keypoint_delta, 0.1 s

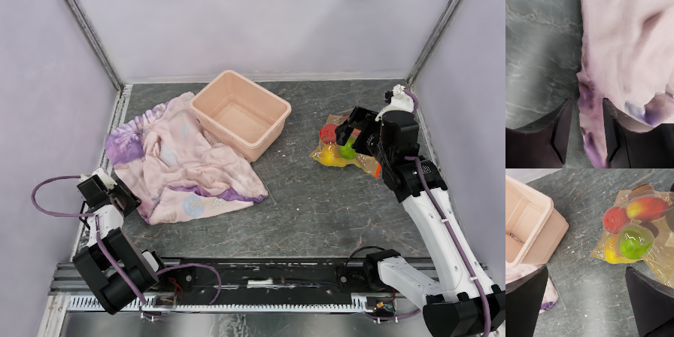R 243 676 475, -11 44 89, 93 36 -7, 85. L -414 927 392, -15 78 60, 78 -28 56, 34. Camera 960, -3 87 48, 100 3 0

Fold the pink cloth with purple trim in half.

R500500500 L498505501496500499503497505
